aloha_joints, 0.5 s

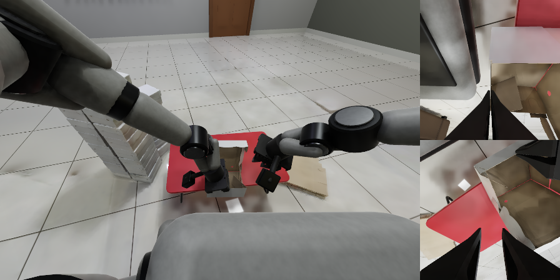R joints -95 71 -107 -134 -30 -1 -40, 343 -99 161, 30 21 -93, 37 87 31, 28. L joints -95 30 -116 -114 -116 -21 9, 298 10 74, -2 -35 -94, 100 0 -2, 1. Torso joints 27. Base. Camera 63 60 542, 70 -1 -71, -1 -100 0
[-1.660, 0.516, -2.031, -1.982, -2.025, -0.371, 0.155, 0.01, -1.658, 1.232, -1.867, -2.336, -0.523, -0.016, -0.705, 0.31, 0.027, 0.000, 0.000, 0.000]

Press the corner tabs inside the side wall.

[-1.660, 0.522, -2.035, -1.977, -2.034, -0.363, 0.161, 0.00, -1.696, 1.134, -1.945, -2.377, -0.726, 0.121, -0.746, 0.33, 0.027, 0.000, 0.000, 0.000]
